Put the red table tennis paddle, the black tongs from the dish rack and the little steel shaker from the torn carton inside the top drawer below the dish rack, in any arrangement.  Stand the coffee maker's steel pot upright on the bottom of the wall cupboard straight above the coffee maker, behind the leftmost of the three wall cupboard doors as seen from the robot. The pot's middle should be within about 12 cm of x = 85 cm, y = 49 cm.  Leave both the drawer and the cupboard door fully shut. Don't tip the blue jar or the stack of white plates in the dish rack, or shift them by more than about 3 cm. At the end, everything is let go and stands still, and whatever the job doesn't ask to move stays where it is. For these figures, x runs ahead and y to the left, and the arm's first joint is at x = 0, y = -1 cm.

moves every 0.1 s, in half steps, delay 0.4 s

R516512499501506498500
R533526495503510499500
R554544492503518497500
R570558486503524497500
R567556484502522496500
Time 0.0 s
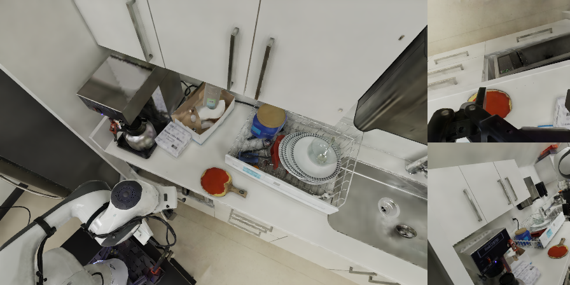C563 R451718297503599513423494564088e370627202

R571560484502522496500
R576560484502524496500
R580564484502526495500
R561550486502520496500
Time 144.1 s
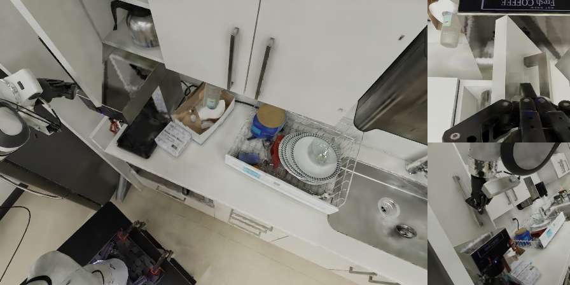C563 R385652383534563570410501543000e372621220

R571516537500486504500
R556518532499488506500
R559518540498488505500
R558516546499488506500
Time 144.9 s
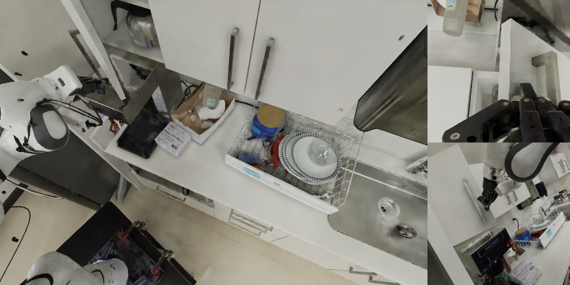C563 R407652389529560574406502535000e379619225

R558510575500486504500
R545510565500488504500
R546510572500488504500
R548510579500488504500
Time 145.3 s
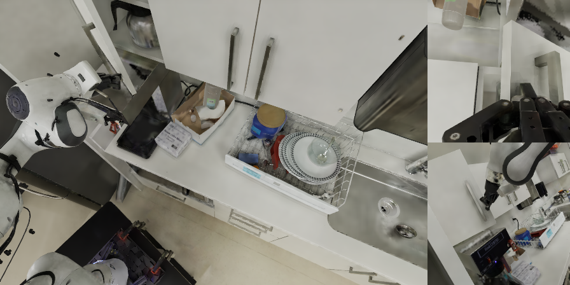C563 R415652393526560576405502532000e383618229

R551510585501486503500
R553512595501486503500
R553512601501486503500
R537512583501490503500
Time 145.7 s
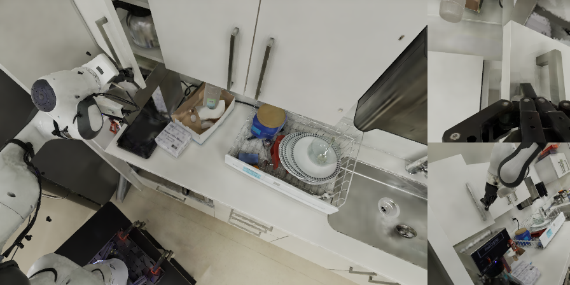C563 R425652401522559578404501526000e389618238

R529514577501490503500
R522514572501490503500
R513512559501492503500
R511512553499494502500
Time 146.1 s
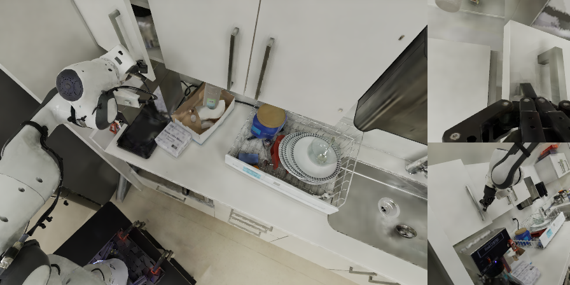C563 R432651409518558579402501522000e394619246

R508514550498494504500
R507514547498494504500
R506516545498496504500
R505518542497496503500
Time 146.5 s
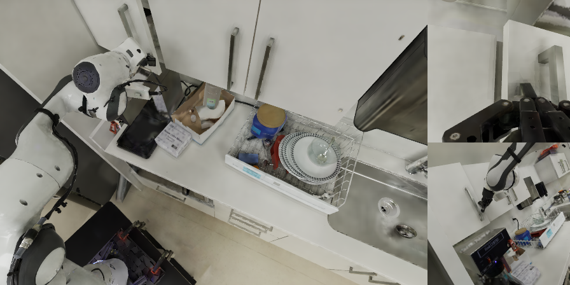C563 R438651418516557581402501518000e398621254

R504518539496496505500
R502518534496496505500
R502520534496496505500
R503520532496496505500
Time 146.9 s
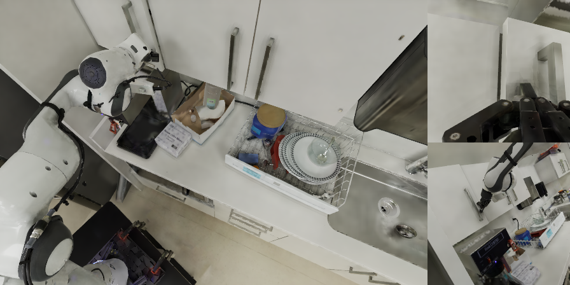C563 R440651422515556582401501517000e400622258

R501520531494496504500
R499520526495496502500
R497520521495496502500
R496522518497496503500
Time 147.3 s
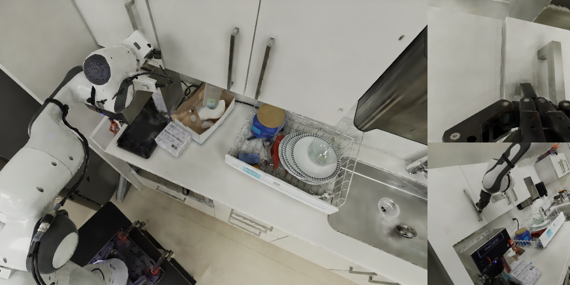C563 R441651425514556582401501517000e401623261

R496522518497498503500
R496522518496498505500
R496522518496498505500
R496522518496498505500
